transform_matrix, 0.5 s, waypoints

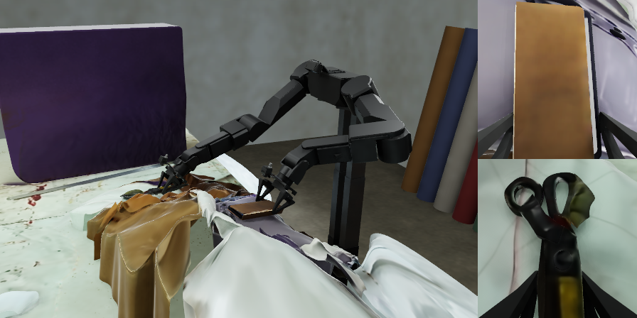R 731 -37 72, 76 18 -63, 23 -97 0, 42. L 479 415 169, 65 8 -76, 22 -97 9, 85. Camera 1047 1677 831, -33 -88 -34, -94 35 0
right matrix: 0.613 0.228 0.756 0.731 0.146 -0.974 0.175 -0.037 0.776 0.003 -0.630 0.072; gripper: 0.042
left matrix: 0.730 0.218 0.647 0.479 0.222 -0.972 0.076 0.415 0.646 0.088 -0.758 0.169; gripper: 0.085

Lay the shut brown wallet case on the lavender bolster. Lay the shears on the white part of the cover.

right matrix: 0.613 0.227 0.757 0.731 0.138 -0.974 0.181 -0.035 0.778 -0.007 -0.628 0.074; gripper: 0.000
left matrix: 0.716 0.232 0.658 0.483 0.233 -0.969 0.087 0.422 0.658 0.091 -0.748 0.167; gripper: 0.044
